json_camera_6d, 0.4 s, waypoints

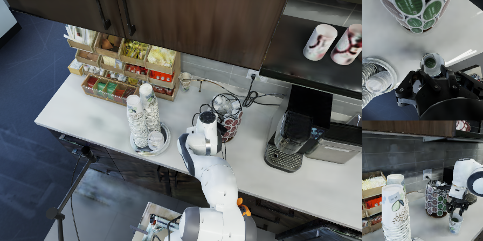R 117 153 1318, 3 49 87, 71 61 -36, 59. Camera 1337, 0 -52 -85
{"arm": {"position": [0.117, 0.153, 1.318], "rotation": [0.708, -0.626, 0.327, 0.706, 0.610, -0.362], "gripper": 0.059}}

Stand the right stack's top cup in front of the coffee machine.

{"arm": {"position": [0.068, 0.079, 1.243], "rotation": [0.766, -0.304, 0.566, 0.528, 0.800, -0.285], "gripper": 0.071}}
